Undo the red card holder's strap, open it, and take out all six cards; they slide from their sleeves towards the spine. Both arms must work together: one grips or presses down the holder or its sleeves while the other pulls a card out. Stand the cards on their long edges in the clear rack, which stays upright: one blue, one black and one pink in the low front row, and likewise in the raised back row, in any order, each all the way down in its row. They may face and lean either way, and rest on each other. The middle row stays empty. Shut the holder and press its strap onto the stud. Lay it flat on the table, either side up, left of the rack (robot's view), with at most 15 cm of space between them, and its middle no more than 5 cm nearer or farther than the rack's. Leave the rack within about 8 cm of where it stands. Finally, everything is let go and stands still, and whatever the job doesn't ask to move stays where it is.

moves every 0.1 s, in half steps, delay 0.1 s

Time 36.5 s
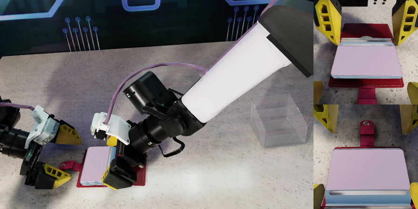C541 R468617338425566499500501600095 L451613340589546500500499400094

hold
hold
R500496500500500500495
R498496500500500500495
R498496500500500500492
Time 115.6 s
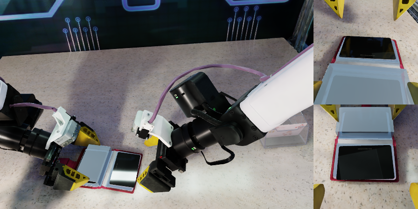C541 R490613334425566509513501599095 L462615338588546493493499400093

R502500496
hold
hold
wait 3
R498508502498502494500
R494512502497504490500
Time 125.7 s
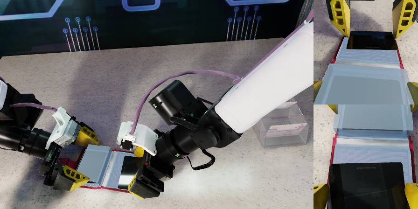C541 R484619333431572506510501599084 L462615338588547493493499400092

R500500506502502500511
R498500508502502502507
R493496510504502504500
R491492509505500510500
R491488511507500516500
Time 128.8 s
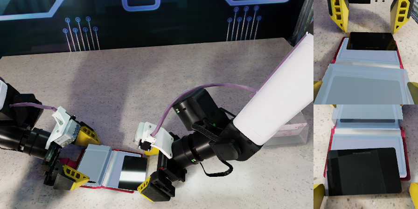C541 R489620334423563509512501599095 L462614338588546493493499400092

R486498493502494502500
R486498493502494502500
R486498493500494502500
R486496495500494502500
R486496495500494502500
R486498493500494502500
R486496493502494502500
R486496493502494502500
R486498493500494502500
R486496495500494502500
R486498495500494502500
R486496493502494502500
R488496493500494502500
R489496491500494502500
R491494491500494502500
R491492489500494502500
R491492489502494502500
R491490489502494502500
R491494489502494502500
R491496491502494502500
R491498491502494502500
R491500491502494502500
R491500489502494502500
R491500489500494502500
R491500491500494502500
R491500491500494502500
R491500489500494502500
R491500489500494502500
R491500489500494502500
R491500489500494502500
R491500489500494502500
R491500489500494502500
R491500489500494502500
R491500489500494502500
R491500489500494502500
R491500489500494502500
R491500489500494502500
R493498488500494502500
R495498486498494500500
R497490486498494500500
R499482486498494500500
R499478488500494502500
R499474490500494502500
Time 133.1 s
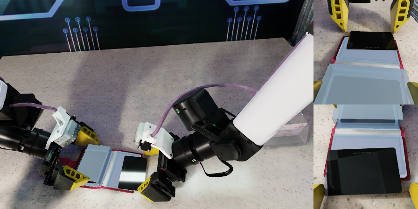C541 R489620334423563508511501599095 L462615338588546493493499400092

R497474492502494504500
R495474492502494504500
R492474494502494504500
R492474494504494504500
R490474493504494506500
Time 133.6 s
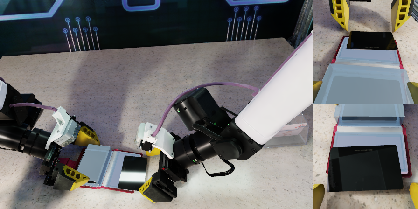C541 R490620333424564508511502599095 L462615338588546493493499400092

R490474495504494506500
R488476497504494506500
R486476499505494508500
R484476501505496508500
R486478505505496508500
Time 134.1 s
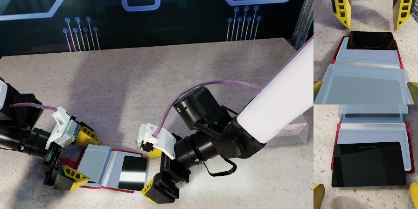C541 R491620332425566506510503599095 L462615338588547493493499400092

R486480507505498508500
R485480509507498508500
R485480509507498508500
R487480511507500508500
R487482511508500506500
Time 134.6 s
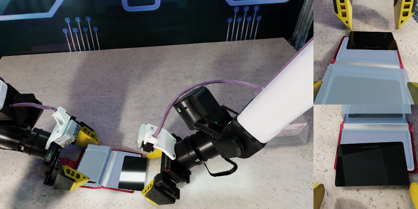C541 R491620331425566504509504599095 L462615338588547493493499400092

R487482511508500506500
R489484511508500506500
R489484511508500506500
R489486509506500504500
R494490508
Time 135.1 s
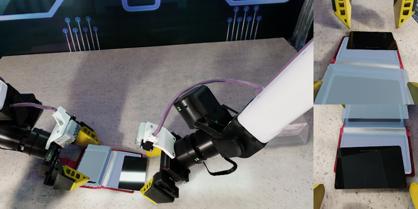C541 R490618332423564505509503600095 L462615338588547493493499400092

R496494506
R496496506
R496496506
R498498504
hold
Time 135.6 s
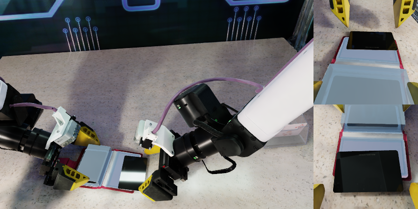C541 R489617333423563506509502600095 L462615338588547493493499400092

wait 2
R498504502
R496504504502502500500
R492510503
R490516503
R494524502
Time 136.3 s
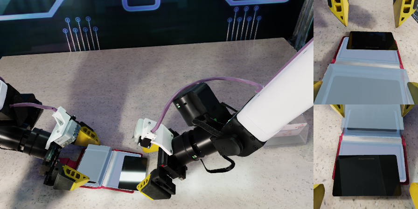C541 R488616333421561507508500600095 L462615338588547493493499400092

R498532502496502496500
R502536502494504494500
R504534500494504494500
R504528500494504494500
R504526500494504494500
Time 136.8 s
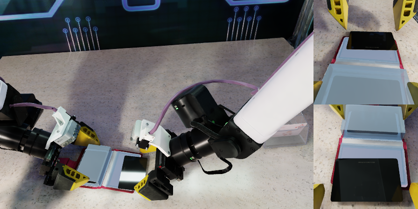C541 R487617333421561507508499600095 L462615338588547493493499400092

R506528498494504494500
R506528498494504494500
R506524498494504494500
R506516500496502496500
R504506500
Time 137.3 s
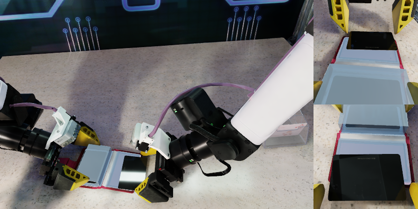C541 R487620333422562506509501600095 L462615338588547493493499400092

R502504500
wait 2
R502502500500502498495
R502502500500502498495
R502502500500500500494
R500500498500500500494
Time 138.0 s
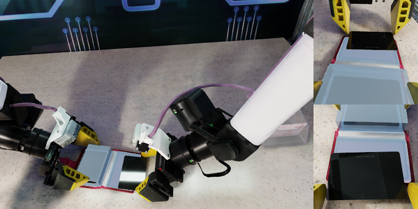C541 R487620333423563507510501600089 L462615338588547493493499400092

R500500498498500500494
R500500498500500500494
R500500498500500500494
R500500498500500500495
R500500498500500500495
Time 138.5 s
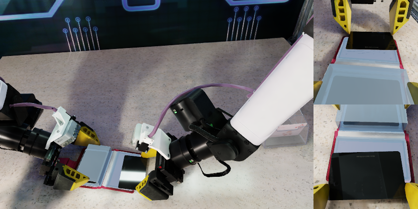C541 R487620333423563507510501600084 L462615338588547493493499400092

R500500498500500500507
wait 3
R508502495496500496500
R514502493492500494500
R533490488485508485500
R551480483478516475500
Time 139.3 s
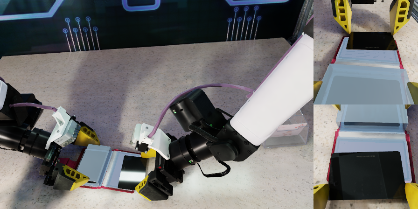C541 R487620333423563507510501600084 L462615338588547493493499400092

R579454483468530464500
R597432488463542458500
R612420503461550455500 L498504500498498504500
R627424514459554453500 L496508502496498508500
R644442529455556451500 L490512501494494528500
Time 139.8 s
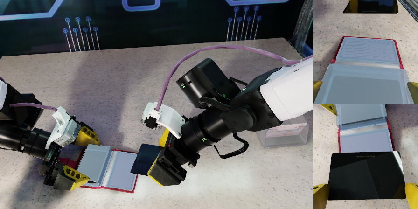C541 R498606334434575511529512595084 L462615338588547493493499400092

R654454534453554451500 L484516501495490550500
R660456538453556451500 L478510499499486582500
R660454536453554453500 L474504492504482604500
R658456532449554453500 L475496488507480617500
R656464530445554453500 L469494486506476625500
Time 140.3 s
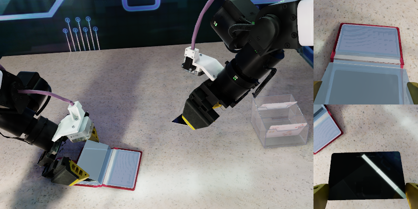C541 R525590352460590516569518570084 L462612338561579500496503400092

R655466526445554453500 L467490490506474627500
R653460523445552454500 L464482498510476629500
R647470519448552459500 L462476496512476629500
R643482513452552461500 L464478496512478631500
R637512492452550463500 L470484498512482629500
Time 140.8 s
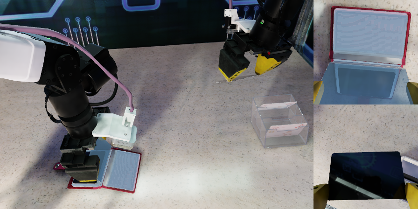C541 R550582370485599508593512536084 L467608336496600506497506400092

R629532480454550465500 L474480498514486629500
R610538469456542469500 L482484501513490611500
R592536468461534476500 L488488503512494597500
R560518468471522484500 L484488503510498567500
R536506468477512491500 L484490505507502545500
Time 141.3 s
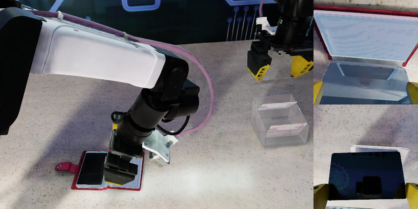C541 R568589372498600494599502511084 L473610337447585507498507400092

R520496467480506493500 L476486503506506530500
R516494467482504495500 L476486505504506526500
R514496465482502495500 L478490505503506522500
R514498463482502497500 L480492505503508522500
R514498463482502497500 L482492505503508520500
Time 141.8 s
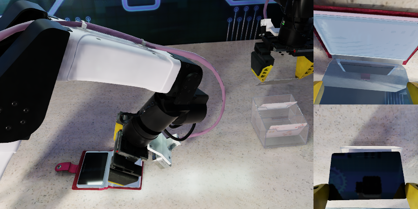C541 R569589373500600493600501508084 L473610337441581508499509400092

R512498467482502497500 L482492505503508520500
R510498471484502497500 L484494503503506518500
R505498478488500499500 L486496503503506514500
R503498486494500500500 L492498503502504508500
R500498494
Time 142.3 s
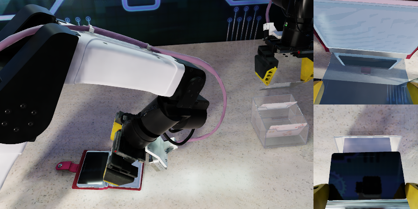C541 R571589368501599485600500507084 L471609337435575510495509401092

hold
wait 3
R500506504500498500500
R500516508498498500500
R499526512494498500500
R499538516490498499500
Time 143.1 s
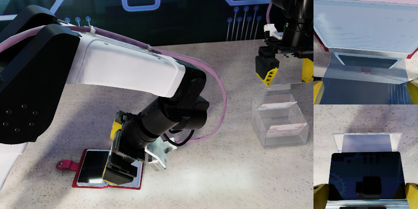C541 R571590368502599483600500507084 L471609338434575511495509401092

R499532514492498500500
R500522508
R500508506
R500502506
R500502506
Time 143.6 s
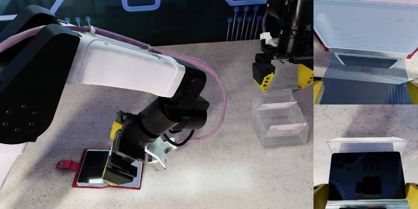C541 R571594370502598479600500507084 L471609338434575511495509401092

R500502506
R500502506
R500502506
R500502506
R500502506
R500502506
R498502506
R498502504
R498502504
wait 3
R502504500498500500504 L502500500500500500514
R502508500 L502500500
R504520502492500500500 L502498498500500498500
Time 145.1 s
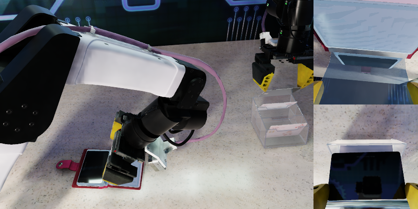C541 R571595370502598479600500507084 L471609338434575511495509401094

R504530504490500499500 L504498498498500496500
R502540502486500499500 L510486499495502484500
R502542498486500499500 L514472499494504474500
R502532498490500499500 L516458501491506449500
R502522498494500500500 L518448505490506429500
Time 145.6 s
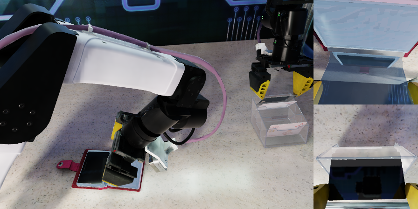C541 R571602371502596471600500508084 L472607336440579508493505400095

R502510496 L503450514488508409500
R502506496 L499462524486510399500
R502506496 L492486530491512393500
R502506494 L494502538499514390500
R502504494496500500514 L504528538509514392469
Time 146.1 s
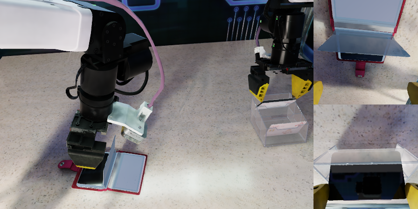C541 R571603371502596471600500508084 L462599336487599496498496400095

R502504494496500500512 L513542543517510395469
R502504492496500500508 L540550541520506409483
R500500492 L560548542521502419500
R500486494502500500500 L582532541522502437500
R498470496508500502500 L590520538519500449500
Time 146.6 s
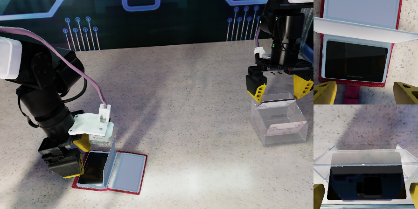C541 R572603371503596471600500508095 L460612334530595493499493400064

R482450497519492509500 L590512538518498463500
R464428498533484516500 L590514528512496473500
R421420485544464529500 L587512517509498479500
R381422477554448539500 L579510515507498482500
R342438460553434549500 L563498514505500480500
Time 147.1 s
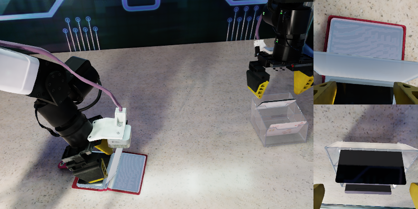C541 R566596368499599485598504522095 L472615335539592495497495400064

R326452455553426555500 L551488511505502478500
R324460455553426557500 L531454514506504462500
R324458457552426559500 L517426513507508448500
R322458459554426561500 L477412517514508429515
R320458461556424562500 L437408516519508417515
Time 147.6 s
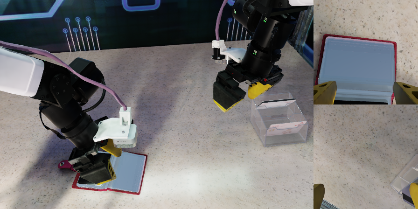C541 R539593356478598502576516562095 L474612334549587492495493400067

R318462457556422564500 L401444508521504415525
R316462455558422566500 L388474503521504417517
R317460453556424568500 L404512502519502427509
R317454453556424568500 L422538503514500439500
R318460463550438567500 L464538504513500457500
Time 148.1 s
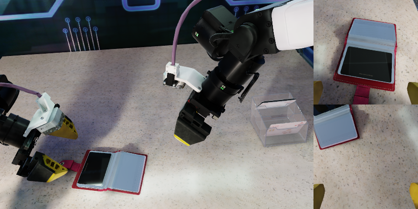C541 R506597342447585506528511595095 L448610337582558500503495400094

R321468471542448565500 L491524511514498471500
R331500484527468554500 L505502518517498481500
R340526492515480545500 L507496518513496487500
R368538494508490537500 L505494518513496489500
R390538497504494530500 L505496516513496491500
